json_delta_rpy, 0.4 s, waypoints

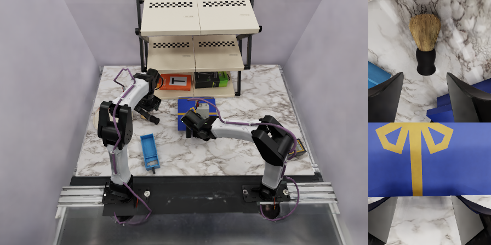R 292 -28 32, 62 -2 -79, 0 -100 3, 79. L 381 213 71, 13 22 -97, 86 -51 0, 63. Camera -179 54 929, 51 -1 -86, -1 -100 0

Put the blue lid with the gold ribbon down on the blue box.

{"right": {"position": {"x": 26.0, "y": 9.1, "z": 1.7}, "rotation": {"roll": 1.5, "pitch": 0.0, "yaw": 0.0}, "grip": 0.96}, "left": {"rotation": {"roll": 0.1, "pitch": 0.0, "yaw": 0.0}}}
